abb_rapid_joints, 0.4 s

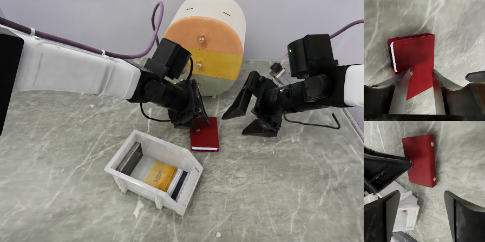R joints 9 93 54 -15 -26 34, 350 -161 93, 47 51 -72, -12 -78 -62, 69. L joints -39 124 86 -9 12 -48, 385 -78 49, 39 -57 -72, -5 -80 60, 33. Camera -14 -20 501, 66 -1 -75, 1 -100 3
T_ROB_R: MoveAbsJ [8.7,92.6,54.1,-15.2,-25.6,33.5], vmax, fine, tool0;
T_ROB_R: g_MoveTo 69.1;
T_ROB_L: MoveAbsJ [-38.6,124.5,85.8,-9.0,11.8,-47.5], vmax, fine, tool0;
T_ROB_L: g_MoveTo 32.7;

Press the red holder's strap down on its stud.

T_ROB_R: MoveAbsJ [8.3,90.4,55.3,-11.0,-27.1,34.0], vmax, fine, tool0;
T_ROB_R: g_MoveTo 70.2;
T_ROB_L: MoveAbsJ [-37.6,113.8,79.7,-9.7,11.0,-49.4], vmax, fine, tool0;
T_ROB_L: g_MoveTo 70.3;
